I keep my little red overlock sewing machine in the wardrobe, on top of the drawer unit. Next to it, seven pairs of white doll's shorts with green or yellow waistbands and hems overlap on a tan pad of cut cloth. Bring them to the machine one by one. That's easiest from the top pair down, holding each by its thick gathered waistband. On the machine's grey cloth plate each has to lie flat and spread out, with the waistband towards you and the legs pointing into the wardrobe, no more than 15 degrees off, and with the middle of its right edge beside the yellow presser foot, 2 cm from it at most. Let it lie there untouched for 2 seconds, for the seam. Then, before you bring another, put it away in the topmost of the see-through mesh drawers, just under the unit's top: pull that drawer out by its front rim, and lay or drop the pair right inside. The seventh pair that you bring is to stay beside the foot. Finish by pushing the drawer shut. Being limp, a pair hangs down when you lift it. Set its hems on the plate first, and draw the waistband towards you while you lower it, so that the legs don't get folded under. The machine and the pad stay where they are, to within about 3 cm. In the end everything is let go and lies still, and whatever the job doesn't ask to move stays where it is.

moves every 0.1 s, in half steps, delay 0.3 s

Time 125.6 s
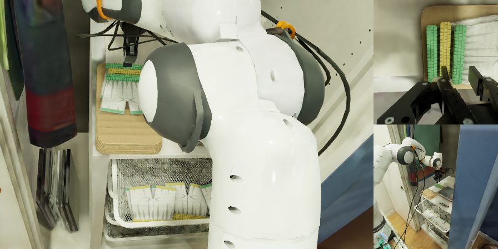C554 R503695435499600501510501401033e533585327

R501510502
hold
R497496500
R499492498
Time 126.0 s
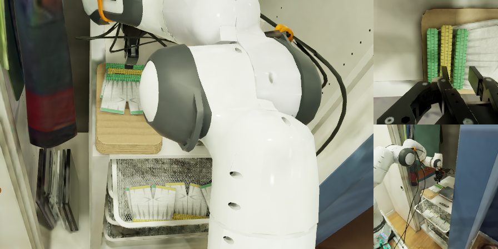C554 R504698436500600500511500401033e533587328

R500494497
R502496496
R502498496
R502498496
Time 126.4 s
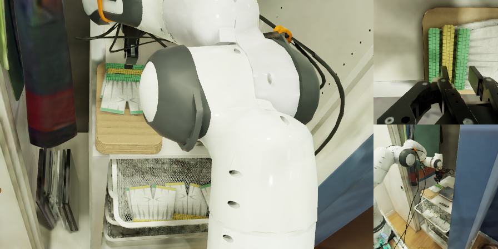C554 R504698436500600500511500401033e533588329

R502498496
R502498496
R502498496
R502506490
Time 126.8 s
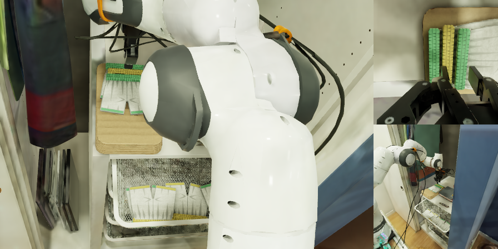C554 R504698436500600500510500401033e533588329

R501516486
R503532479
R502544475
R501550483
R501552489
R500544497
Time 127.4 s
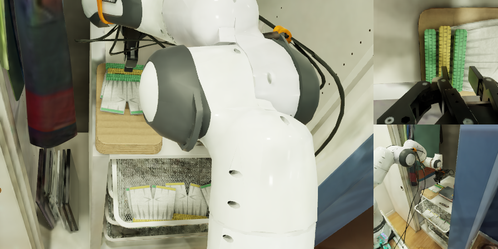C554 R504701434500600499510499401033e533588329

R498538504
R498528507
R498520510
R498514510
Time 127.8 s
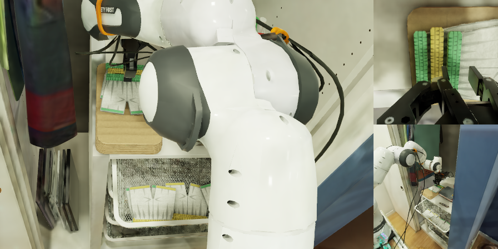C554 R505706431500600498510498401033e533588329

R498510510
R498510510
R498510510
R501510507
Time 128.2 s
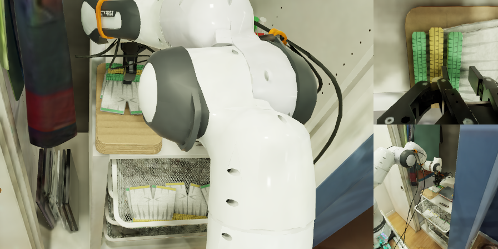C554 R505708431500600498510498401033e533589329

R501510504
R501506502
hold
hold
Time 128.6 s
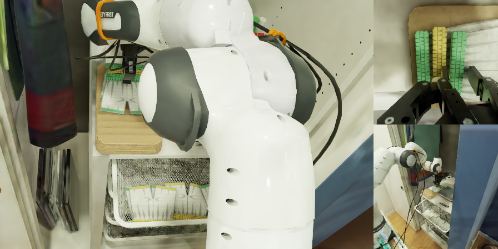C554 R504709432500600500511500401033e533589330

hold
R503500500499502498467
R503500500499502498467
R502500499499502498471
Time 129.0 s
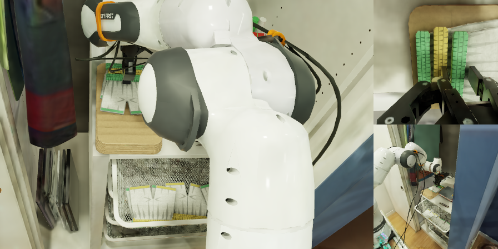C554 R504709433500600500510500401033e533590330

R502502496497500500481
R502502496497500500483
R502502496497500500483
R502500496497500500483
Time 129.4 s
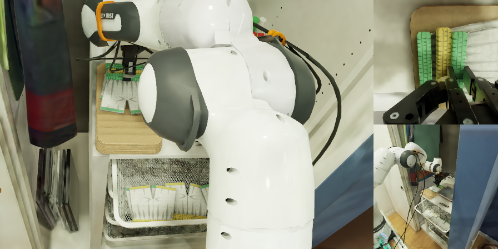C554 R504709433500600501510501400017e533590330

R502500496
hold
hold
hold
hold
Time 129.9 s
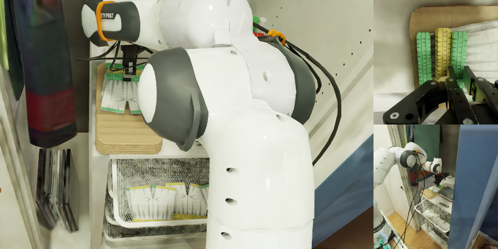C554 R504709433500600500510500400017e533590330

hold
hold
R497486500
R497472500
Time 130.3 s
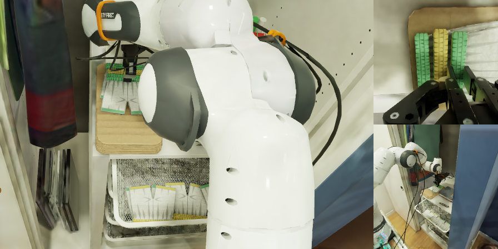C554 R505709432500600500510499400017e533590330

R498430494
R498390491
R497346487
R496316483
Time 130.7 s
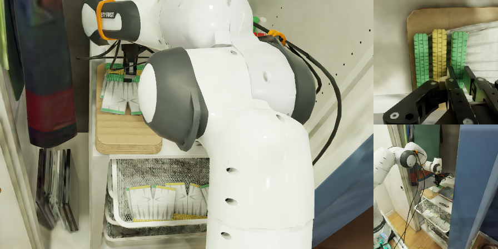C554 R505708432501600499510499400017e533588329

R499324480
R502344477
R506392479501514504490
R508432485501528504490
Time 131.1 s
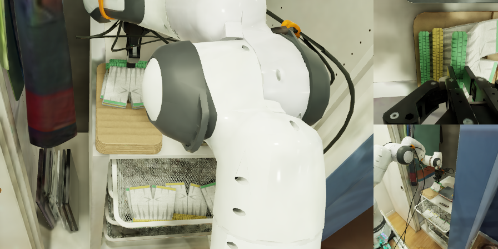C554 R506688432502600499510499400017e534581325

R515462490501562504490
R520476496503588503490
R528480502503608503490
R529478506504620502490
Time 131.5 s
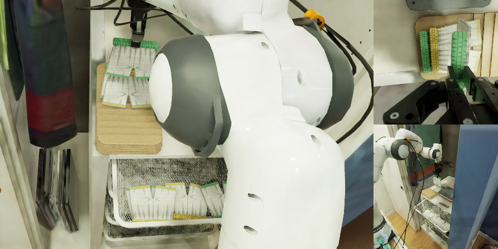C554 R507674431502600499497499400017e535575320

R530476511504626502490
R530474514505628503490
R531474518505628503490
R531476521505628503490
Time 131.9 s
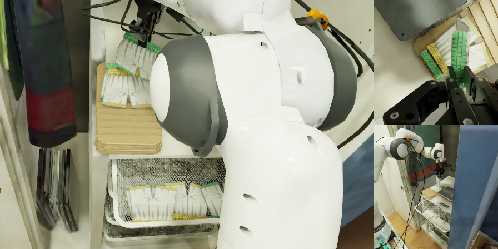C554 R514675432502600498443499418017e535575320

R530478522506624500490
R527482522504618502490
R521486521504602502490
R518490521504588502490
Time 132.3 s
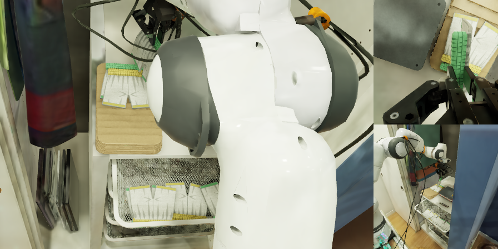C554 R520673434501600498405501469017e535575320

R528494526504590502490
R537498531504598502490
R550502536504610502490
R558504540501618502490
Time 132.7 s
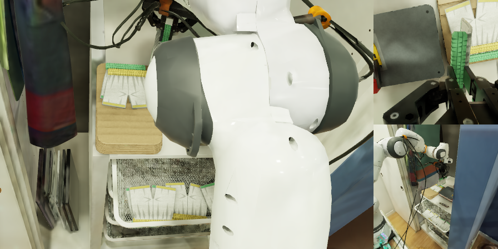C554 R525672436501600499402501519017e534575321

R559506541501622502490
R558508543501620502490
R546510535503608500490
R535512528503596500490
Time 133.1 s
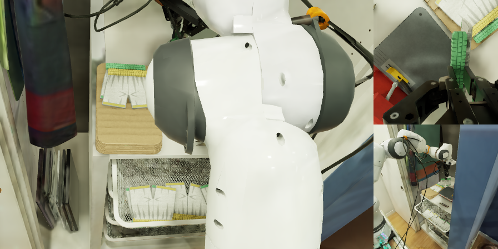C554 R534673439501600499423502564017e534577322

R526518509503568500490
R523524496504546502490
R521538469504526502490
R518554445504516502490
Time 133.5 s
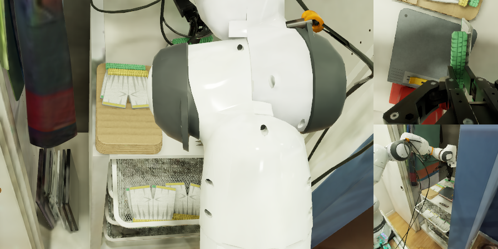C554 R543676442501600498471502596017e535581325

R516562423504508505490
R513562407504506505490
R510554399505504506490
R511550396505502506490
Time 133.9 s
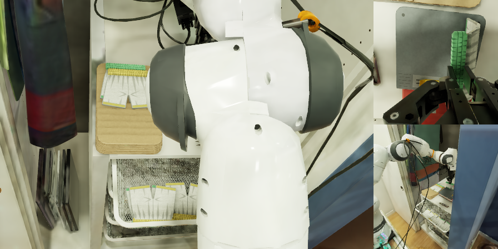C554 R547683439502600498480503598017e535581325

R506538405505498506490
R503530418505498506490
R496520443505498506490
R491512462505498506490
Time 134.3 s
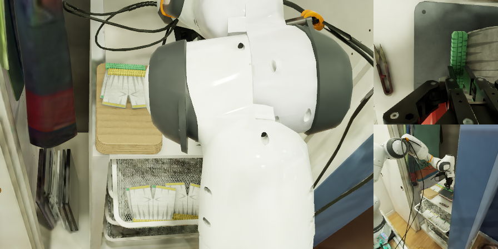C554 R552696426503600497484503599017e534576321

R487508479507496508490
R487508490508496506490
R486508496507496505490
R486510499507496505490
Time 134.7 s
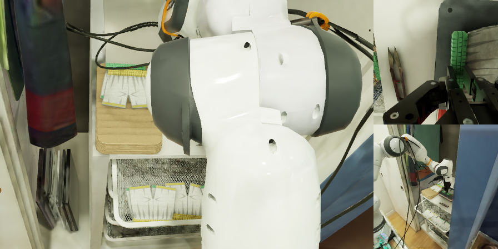C554 R553701419503600497484504599017e534574320

R484506500507496505490
R486504502507498505490
R487502503505498506490
R488500505505498506490
